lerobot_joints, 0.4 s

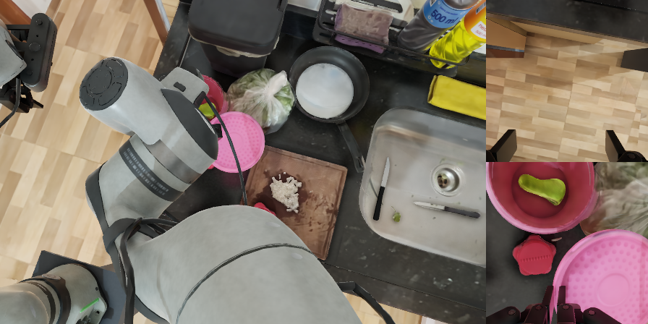R joints 55 17 -5 -118 -13 129 32, 396 91 149, 10 -21 -97, 41 -88 23, 8. L joints 27 -12 -11 -147 -3 136 97, 418 429 199, 0 0 -100, -98 -18 0, 88. Camera 251 -38 867, 18 5 -98, 27 -96 0
{"right_j1.pos": 54.6, "right_j2.pos": 16.7, "right_j3.pos": -5.5, "right_j4.pos": -118.4, "right_j5.pos": -12.8, "right_j6.pos": 128.7, "right_j7.pos": 31.7, "right_grip.pos": 9, "left_j1.pos": 26.9, "left_j2.pos": -11.6, "left_j3.pos": -10.5, "left_j4.pos": -147.1, "left_j5.pos": -3.0, "left_j6.pos": 136.2, "left_j7.pos": 97.4, "left_grip.pos": 100}

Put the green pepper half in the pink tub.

{"right_j1.pos": 53.3, "right_j2.pos": 26.2, "right_j3.pos": -4.8, "right_j4.pos": -104.9, "right_j5.pos": -11.1, "right_j6.pos": 125.6, "right_j7.pos": 27.0, "right_grip.pos": 0, "left_j1.pos": 28.8, "left_j2.pos": -12.2, "left_j3.pos": -8.1, "left_j4.pos": -146.7, "left_j5.pos": -2.3, "left_j6.pos": 135.1, "left_j7.pos": 101.4, "left_grip.pos": 100}
